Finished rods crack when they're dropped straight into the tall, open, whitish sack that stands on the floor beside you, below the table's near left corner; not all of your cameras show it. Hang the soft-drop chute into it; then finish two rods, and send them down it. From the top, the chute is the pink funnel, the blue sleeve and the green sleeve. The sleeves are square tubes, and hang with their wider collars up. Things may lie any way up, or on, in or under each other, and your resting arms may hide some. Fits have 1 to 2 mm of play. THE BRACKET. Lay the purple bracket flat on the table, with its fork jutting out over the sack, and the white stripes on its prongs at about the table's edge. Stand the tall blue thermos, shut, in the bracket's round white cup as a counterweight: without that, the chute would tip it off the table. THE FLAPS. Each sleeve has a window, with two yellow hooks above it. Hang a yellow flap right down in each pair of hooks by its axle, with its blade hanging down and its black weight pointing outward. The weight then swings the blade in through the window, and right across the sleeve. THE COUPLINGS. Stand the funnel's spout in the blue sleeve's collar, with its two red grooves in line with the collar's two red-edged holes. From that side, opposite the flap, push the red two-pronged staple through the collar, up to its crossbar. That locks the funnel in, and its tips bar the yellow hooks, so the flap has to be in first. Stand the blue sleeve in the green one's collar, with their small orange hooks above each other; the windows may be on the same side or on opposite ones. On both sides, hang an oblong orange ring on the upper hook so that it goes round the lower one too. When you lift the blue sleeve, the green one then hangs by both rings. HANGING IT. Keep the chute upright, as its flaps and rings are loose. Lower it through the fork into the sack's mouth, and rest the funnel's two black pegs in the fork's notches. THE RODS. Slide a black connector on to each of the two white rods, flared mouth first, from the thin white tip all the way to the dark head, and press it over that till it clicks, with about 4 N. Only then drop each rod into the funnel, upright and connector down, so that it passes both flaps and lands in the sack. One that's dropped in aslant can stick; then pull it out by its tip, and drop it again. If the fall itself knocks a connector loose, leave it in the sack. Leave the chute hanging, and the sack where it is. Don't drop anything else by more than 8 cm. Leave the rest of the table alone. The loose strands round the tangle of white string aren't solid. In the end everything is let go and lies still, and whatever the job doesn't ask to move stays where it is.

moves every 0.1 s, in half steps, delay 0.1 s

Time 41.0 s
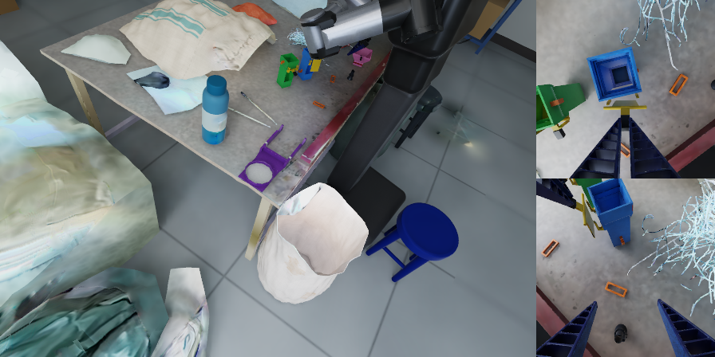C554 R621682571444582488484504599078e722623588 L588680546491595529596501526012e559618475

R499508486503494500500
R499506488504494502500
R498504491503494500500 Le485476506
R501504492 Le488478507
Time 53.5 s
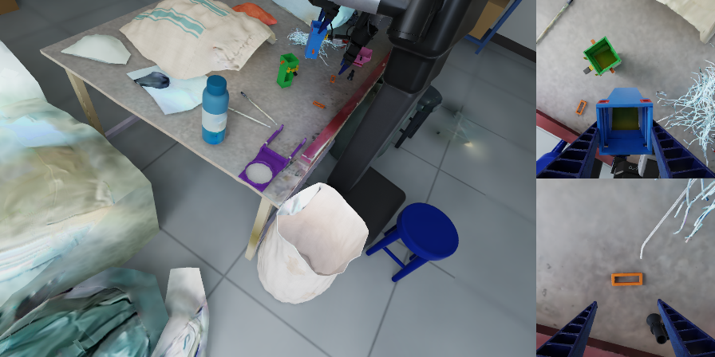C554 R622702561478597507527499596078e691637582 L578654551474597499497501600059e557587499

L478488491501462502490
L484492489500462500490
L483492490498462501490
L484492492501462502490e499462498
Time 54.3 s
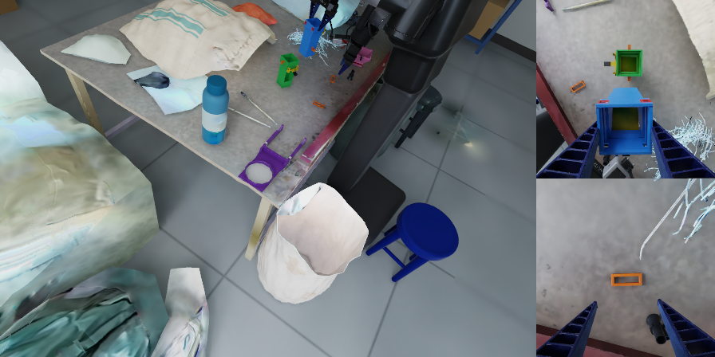C554 R621702561478597507527499596078e689633586 L572650547478596485443500582059e557575498

L483498490500460500490e502472496
L484498489500460500490e502466496
Re493484518 L478496491500462503490
Re493484520 L481500492498462501490
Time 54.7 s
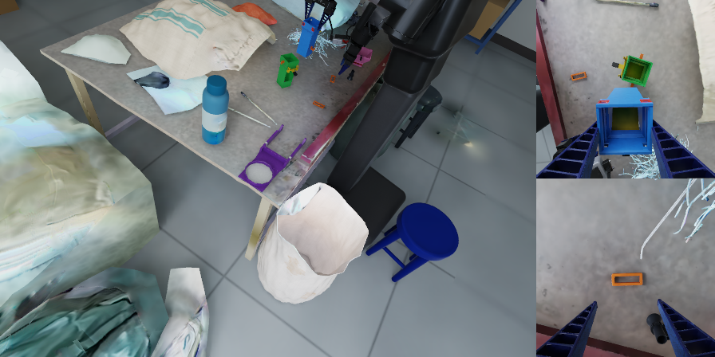C554 R622702561478597507527499596078e689633587 L569650545484597480422500562059e557571497

L483500490500460500490
L482500489500460500490e498484491
L483502488500462500490e498482491
L480498493500462503490
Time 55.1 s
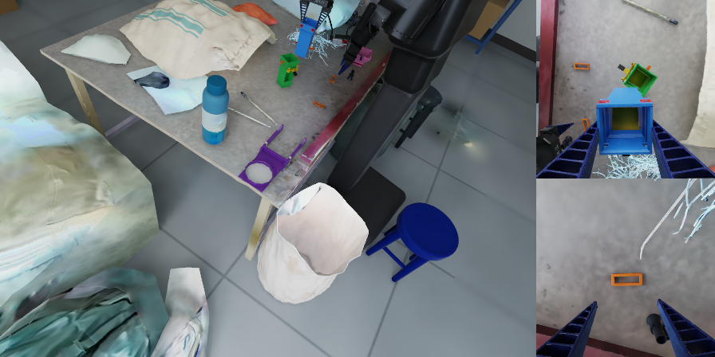C554 R622702561478597507527499596078e688632588 L566649544490596476407500537059e556570496

L483500490500462500490
Re494486515 L483500490500460500490
Re492484516 L483504490500460500490
L484506489499462498490
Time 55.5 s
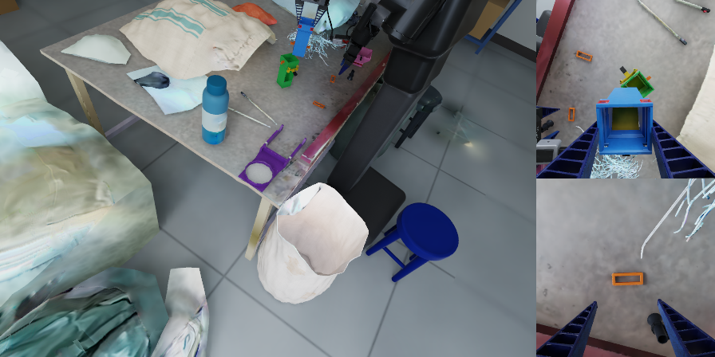C554 R622702561478597507527499596078e687630590 L563649542497597474400499509059e556568494

L484506489499460498490e497488490
L483504490500460500490e497486490
L480500493500462503490
L489502496500478500490
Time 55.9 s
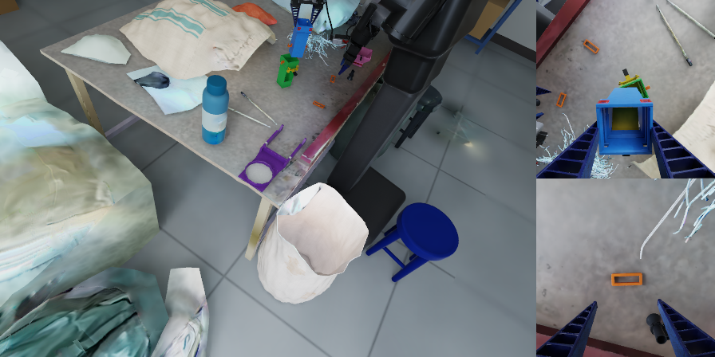C554 R622702561478597507527499596078e687630590 L560649541505596474402500480059e555567492

L491506494500480500490
Re494488512 L490506493500474500490
Re494488512 L490506493500476500490
L491506494500476500490
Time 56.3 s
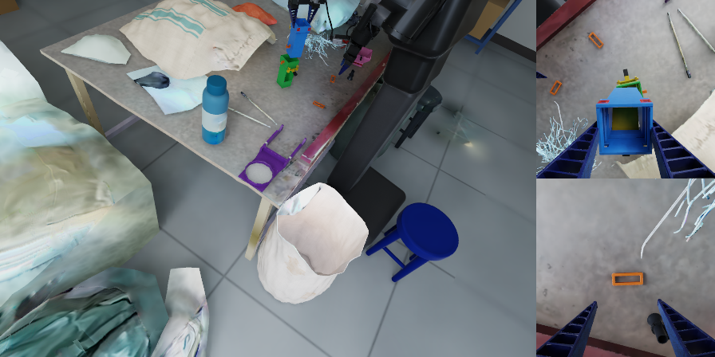C554 R622702561478597507527499596078e686629591 L558650540509597476407500464059e554567490

L491508494500476500490
L490508493500474500490
L492506493499484498490
L496504495
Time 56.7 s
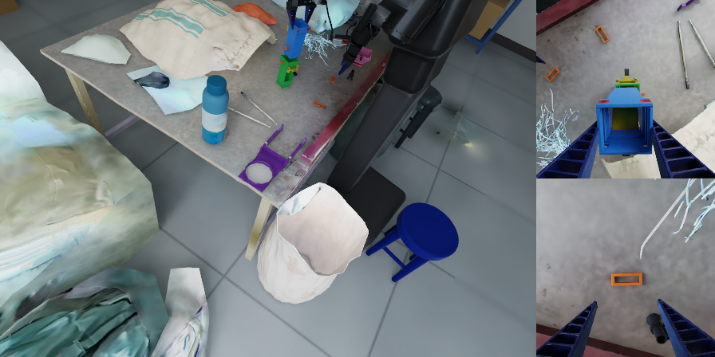C554 R622702561478597507527499596078e686628592 L557650539513597478414500449059e553568489

L499504496
L500504497
L500504497
L500504497
L500502497
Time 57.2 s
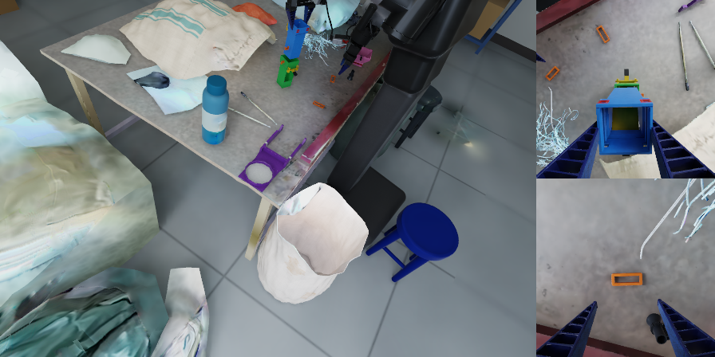C554 R622702561478597507527499596078e686628592 L556650539514597478415500448059e553568489

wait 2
L499506498
L499510498
L497510500
L497510500
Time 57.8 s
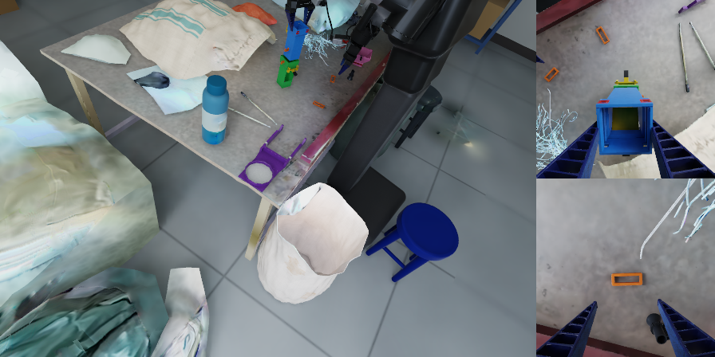C554 R622702561478597507527499596078e686628592 L556652538514596477415500447059e553568489

L498508501
L498504501
hold
hold
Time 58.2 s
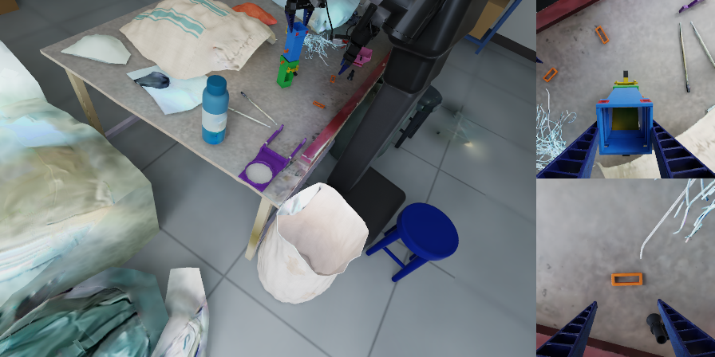C554 R622702561478597507527499596078e686628592 L556653538514596477415500448059e553569489

hold
L497500502502500503490
L497500502
L498498501
L497498502
hold
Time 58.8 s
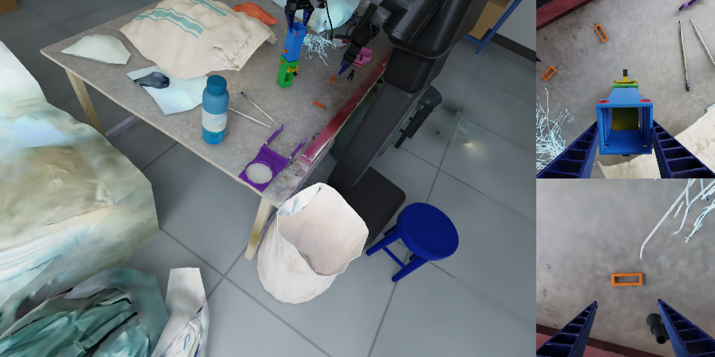C554 R622702561478597507527499596078e686628592 L556653539513597478415500447059e553569488

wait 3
L501504502
L501510502500502500490
L503516500
L502520499
